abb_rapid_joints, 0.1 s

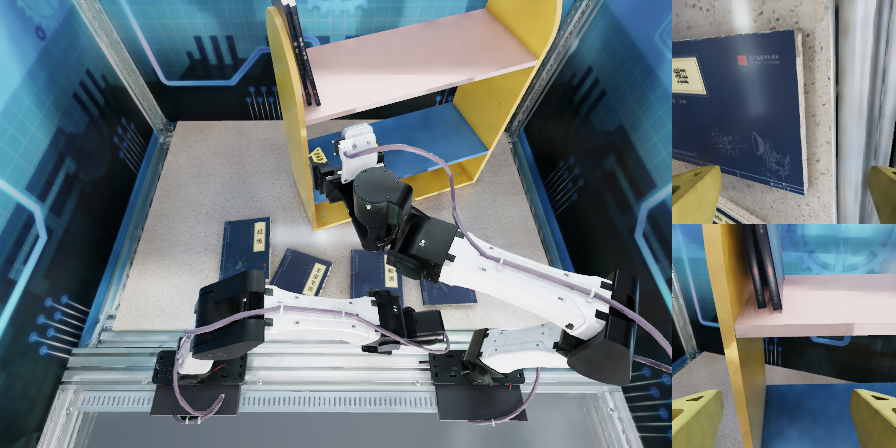R joints 61 77 69 3 43 2, 298 -4 393, 95 30 -7, 30 -95 1, 64. L joints -85 117 86 -53 -22 12, 96 -89 61, 38 -5 -92, -92 11 -38, 75. Camera -114 0 849, 50 0 -86, 0 -100 -1
T_ROB_R: MoveAbsJ [61.1,77.0,68.9,3.3,43.5,2.5], vmax, fine, tool0;
T_ROB_R: g_MoveTo 64.0;
T_ROB_L: MoveAbsJ [-85.0,117.1,85.9,-53.5,-21.7,12.4], vmax, fine, tool0;
T_ROB_L: g_MoveTo 75.5;

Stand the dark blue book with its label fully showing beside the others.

T_ROB_R: MoveAbsJ [59.2,75.2,67.8,-13.2,44.5,15.1], vmax, fine, tool0;
T_ROB_R: g_MoveTo 64.5;
T_ROB_L: g_MoveTo 75.9;
